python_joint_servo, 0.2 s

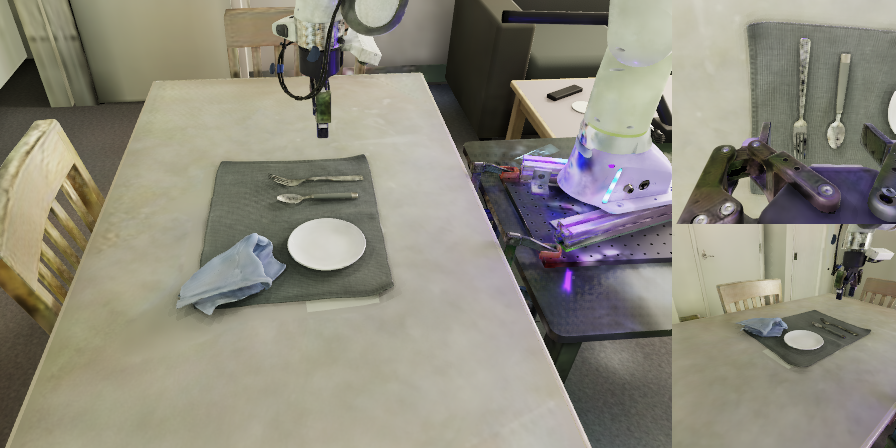R joints -36 15 25 -129 -9 143 -9, 533 -106 135, 0 0 -100, -4 100 0, 88. Camera 576 875 689, -6 -77 -63, -100 7 0
arm.servo_j([-0.629, 0.263, 0.428, -2.244, -0.156, 2.494, -0.157])
arm.gripper.move(0.088)

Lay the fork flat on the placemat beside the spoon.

arm.servo_j([-0.631, 0.256, 0.431, -2.250, -0.151, 2.491, -0.162])
